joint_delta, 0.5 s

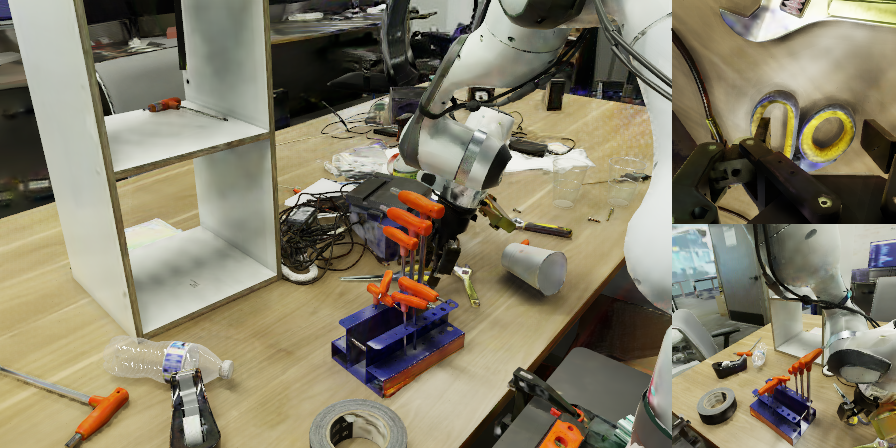R joints -28 40 -4 -112 40 149 -116, 525 -292 22, 18 22 -96, -75 66 1, 66. Camera -33 558 634, 62 -65 -45, -72 -69 0

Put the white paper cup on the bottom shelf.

R458370451389626547639499
